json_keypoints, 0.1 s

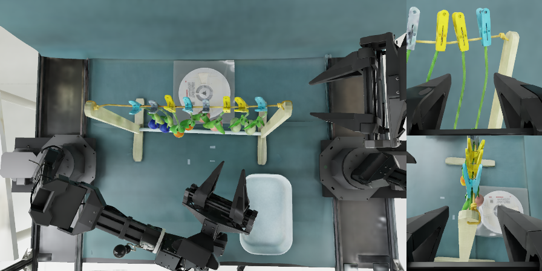R 111 -185 539, 2 81 -59, 100 2 6, 44. L -10 -55 408, 91 -27 33, -35 -91 23, 39. Camera 7 -20 975, 10 4 -99, 1 -100 -3
{"right": {"points": [108.7, -281.8, 609.8, 79.4, -185.9, 536.6, 142.8, -184.5, 540.6]}, "left": {"points": [-119.0, -22.3, 369.0, -20.7, -81.3, 415.1, 0.0, -28.1, 401.5]}}

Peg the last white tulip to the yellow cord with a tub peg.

{"done": true}
